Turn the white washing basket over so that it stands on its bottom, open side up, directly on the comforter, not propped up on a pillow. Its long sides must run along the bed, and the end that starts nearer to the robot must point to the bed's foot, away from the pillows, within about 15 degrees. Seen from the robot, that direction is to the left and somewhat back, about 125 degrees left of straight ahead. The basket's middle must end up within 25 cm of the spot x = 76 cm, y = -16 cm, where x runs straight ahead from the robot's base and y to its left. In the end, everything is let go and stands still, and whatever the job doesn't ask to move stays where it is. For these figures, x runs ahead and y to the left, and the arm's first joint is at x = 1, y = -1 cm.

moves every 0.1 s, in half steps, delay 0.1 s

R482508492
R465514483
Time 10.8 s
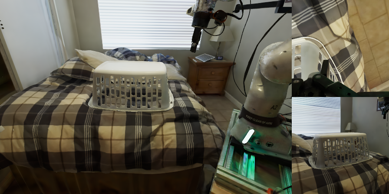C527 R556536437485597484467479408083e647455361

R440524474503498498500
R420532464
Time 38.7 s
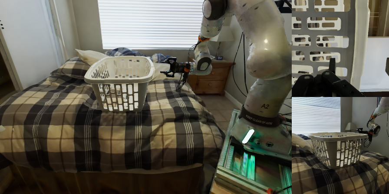C527 R524573511400498500502400499067e587481437

R517496477497494502500
R514494476497492504500
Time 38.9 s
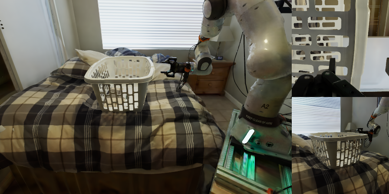C527 R525573511400498500502400499067e587481437

R514494476497492504500
R514496483
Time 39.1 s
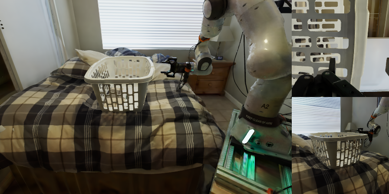C527 R525573510400498499502400500067e587481438

R510496490
R506498494
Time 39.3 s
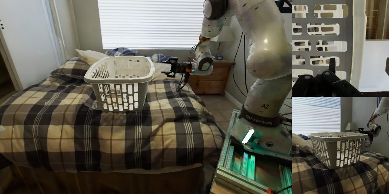C527 R526572509400497497503400500067e588481438

hold
hold
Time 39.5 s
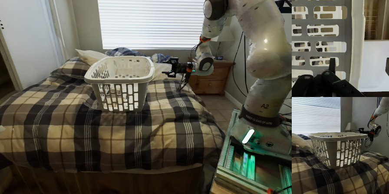C527 R527572508400497497503400501067e588481438

hold
hold
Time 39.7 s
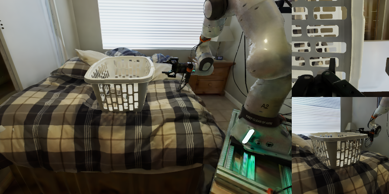C527 R527572508400496497504400501067e588481438

hold
hold
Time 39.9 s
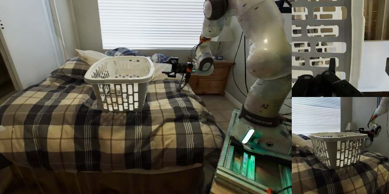C527 R527572508400496497504400501067e588481438

hold
hold
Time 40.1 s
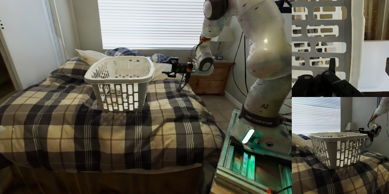C527 R527572508400496497504400501067e588481438

hold
hold
